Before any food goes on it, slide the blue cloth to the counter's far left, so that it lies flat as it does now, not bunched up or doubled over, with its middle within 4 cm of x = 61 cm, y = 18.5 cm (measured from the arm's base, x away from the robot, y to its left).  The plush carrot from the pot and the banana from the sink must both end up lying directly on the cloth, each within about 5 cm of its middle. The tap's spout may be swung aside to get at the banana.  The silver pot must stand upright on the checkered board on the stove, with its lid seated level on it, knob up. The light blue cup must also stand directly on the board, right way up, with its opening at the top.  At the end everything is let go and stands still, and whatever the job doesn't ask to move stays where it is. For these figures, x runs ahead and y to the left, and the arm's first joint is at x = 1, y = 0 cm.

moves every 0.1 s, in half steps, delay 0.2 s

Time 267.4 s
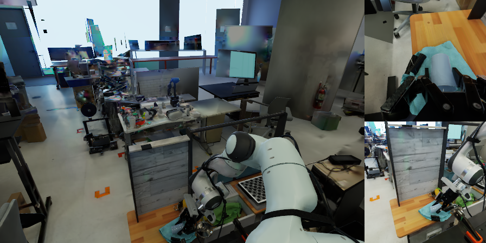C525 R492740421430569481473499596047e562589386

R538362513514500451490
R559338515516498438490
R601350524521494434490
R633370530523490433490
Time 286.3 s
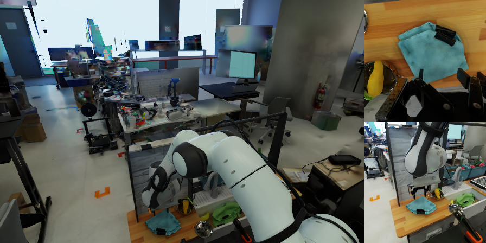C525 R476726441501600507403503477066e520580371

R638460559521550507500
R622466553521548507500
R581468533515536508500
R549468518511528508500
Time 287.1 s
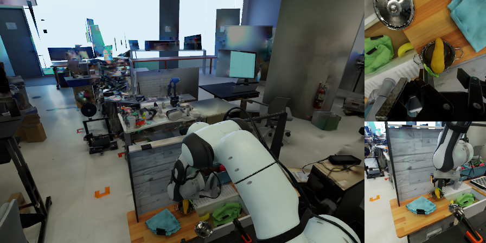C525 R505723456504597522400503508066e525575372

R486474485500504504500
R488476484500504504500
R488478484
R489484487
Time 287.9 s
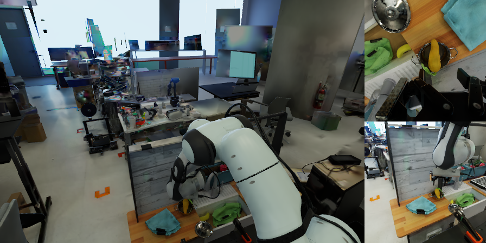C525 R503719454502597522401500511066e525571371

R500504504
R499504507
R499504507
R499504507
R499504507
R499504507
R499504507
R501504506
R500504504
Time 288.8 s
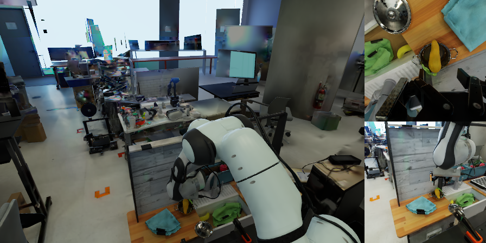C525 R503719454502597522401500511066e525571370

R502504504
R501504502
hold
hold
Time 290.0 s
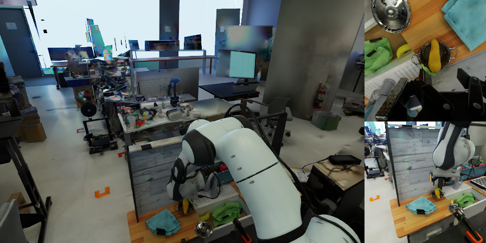C525 R503720454503597522401500510062e526573372

R504574516490490503500
R503588519489490501500
R503590521489490501500
R498578519494492501500
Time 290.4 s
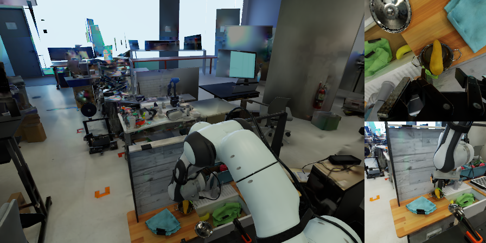C525 R505729456502598520400500509059e527579375

R492564515496492500500
R489550510496492500500
R488540508496492500500
R491526504496494500500
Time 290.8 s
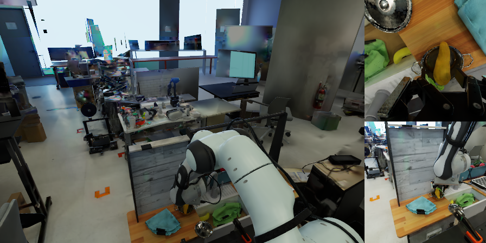C525 R505738458502598519400500508059e528587378

R495516503496494500500
R496508500496494500500
R496504497496494500500
R496502496496494500500
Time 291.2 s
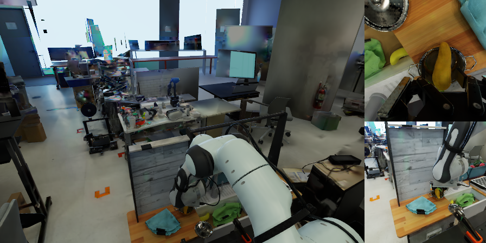C525 R505740459501598519400500507059e528591379

R496502493496494500500
R497502495
R498500496
hold
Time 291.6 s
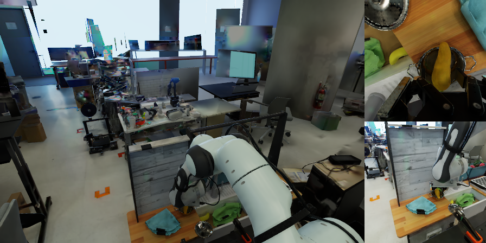C525 R504741459501598518400500505059e528591379

hold
hold
hold
R499500498500502500460
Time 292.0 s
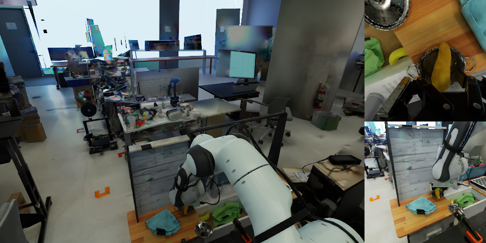C525 R504741459501598517400500504059e529591379

R499500498500502500460
R499500498500502500460
R499500498500502500460
R499500498500502500463
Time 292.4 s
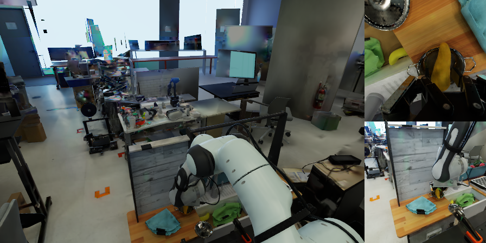C525 R504741459501598517400500505037e529591379

R499500498500500500472
R499500498500500500475
R499500498500500500475
R499500498500500500475
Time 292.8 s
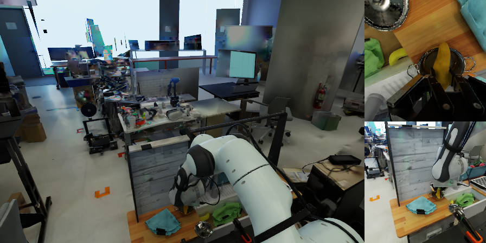C525 R504741459501598517400500505025e529590379

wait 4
R501488497
R502474495
R499442485500502500490
R497410475500506500490
R486402462499522498490
R478406451499538498490
R467428438498560496490
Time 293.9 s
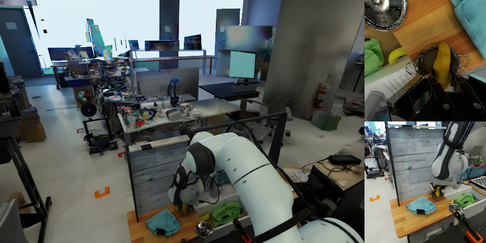C525 R501732457501598518400499510025e525584375

R456452430499576498490
R452470430499586498490
R452480435501590497490
R456484442501592497490
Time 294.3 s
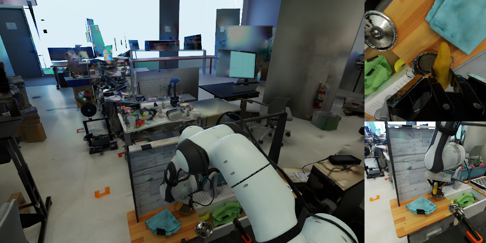C525 R494726449506599515408500538025e517578368

R456484448503594496490
R456488452503594496490
R454492456504592498490
R451506464505586497490
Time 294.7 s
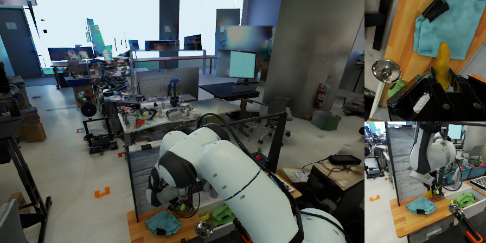C525 R485724437513599508439501579025e506577357

R454520469505582497490
R461552479504566496490
R470578488504550496490
R483586502504532496490
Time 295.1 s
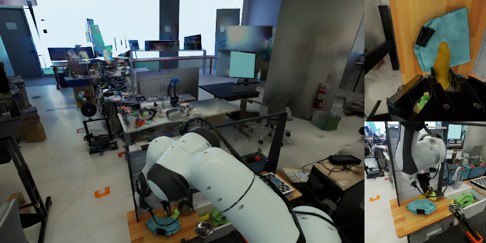C525 R477726430515599503469502595025e500580352

R494584510505520497490
R497568513504512498490
R496552515504508500490
R491530518505506502490
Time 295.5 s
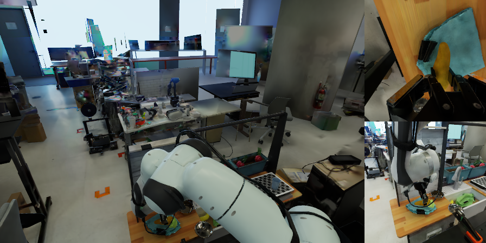C525 R477738427518598501480503598025e497589351

R489516519505506502490
R489506519504506504490
R491504518504506504490
R495504516504506503490
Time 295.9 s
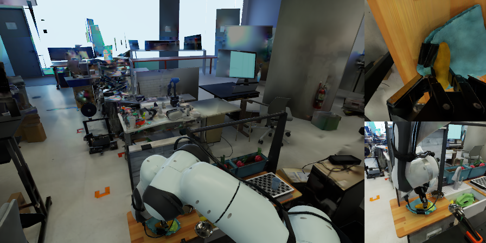C525 R476741427519598502480502598025e496592352

R496504515504506503490
R497504513504504503490
R498504510
R498504505
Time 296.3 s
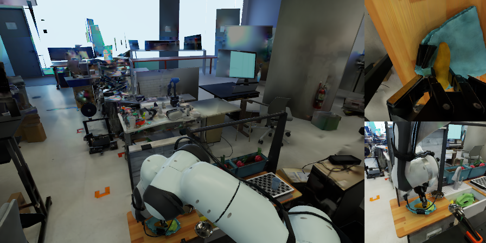C525 R476741429517598502482501598025e497593352

hold
hold
hold
hold
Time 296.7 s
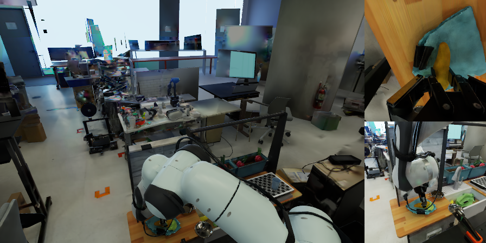C525 R475741429516599503483500599025e497593353

R503498501
hold
hold
R503498501500500500529
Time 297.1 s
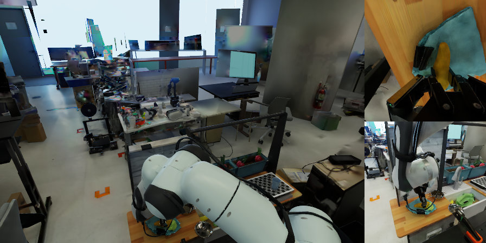C525 R475741429517599503482500598025e497593353

R503498501500500500529
R503498501500500500529
R502498499500500500521
R502498499500500500512
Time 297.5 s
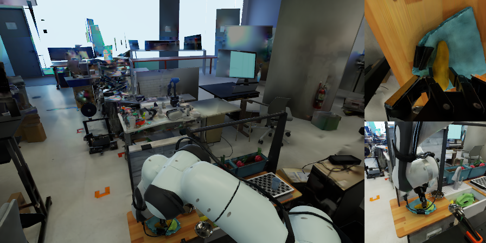C525 R475741429517599503482500598046e497593353

hold
hold
hold
hold
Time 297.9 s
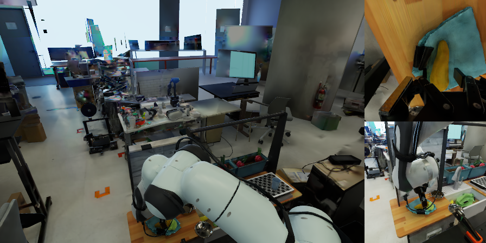C525 R475741430517599503482500598054e497592353

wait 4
R502486499
R502474499
R502440499
R503406496
R515388499498498501486
R529382499496496502486
R563412509492490506489
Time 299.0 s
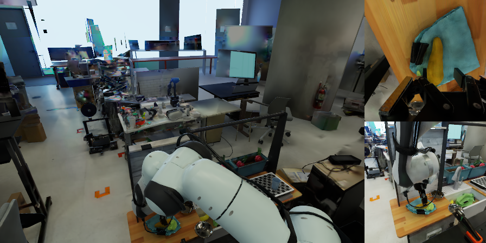C525 R476731433516599506483497598046e499585353

R593442521489486510500
R622478540487480515500
R638500557490478521500
R628510560491478522500
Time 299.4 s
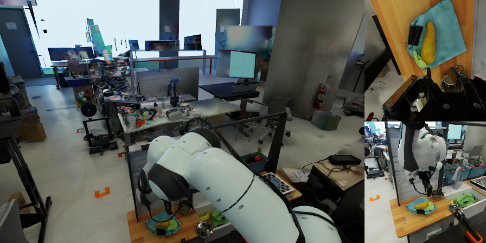C525 R486722437513599504478499598040e505577356

R610510555491480522500
R568504538494486519500
R532500524495488518500
R498498510497492513500
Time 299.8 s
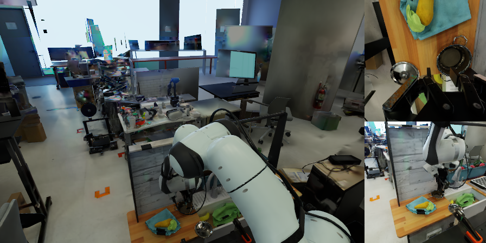C525 R509725447506600501470501595040e517575367

R479498503498494510500
R476498501499496507500
R478498500499498507500
R483498502499498507500
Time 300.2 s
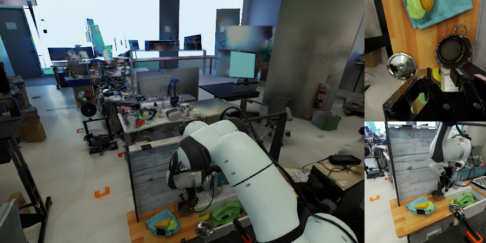C525 R511725448503600500467501594040e522575370

R487498502501498506500
R490498503
R495498503
hold
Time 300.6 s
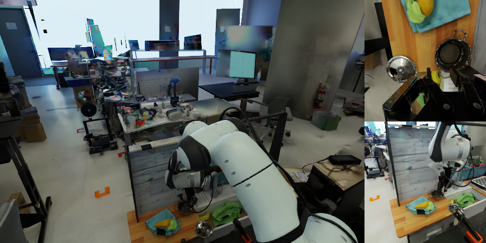C525 R509724448501600500467500594040e522575370

hold
hold
hold
R499516498
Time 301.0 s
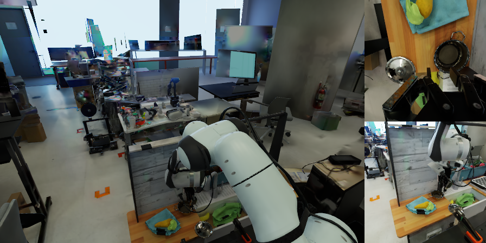C525 R508725448500600500466500594040e522576371

R496530497
R494566496
R492600497
R495610503
R499606507
R501588511
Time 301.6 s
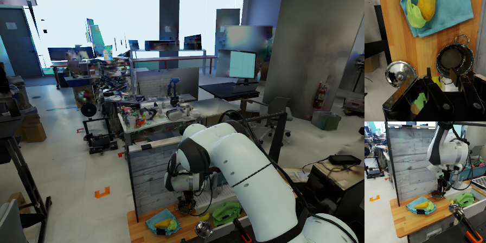C525 R507732446499600499466500594040e522580372

R501570515
R499546516
R498528514
R499518512
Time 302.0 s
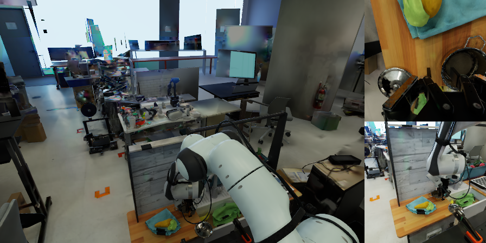C525 R507742446500600500466500594040e521588374

R499514507
R500514504
R502516504
R503514501
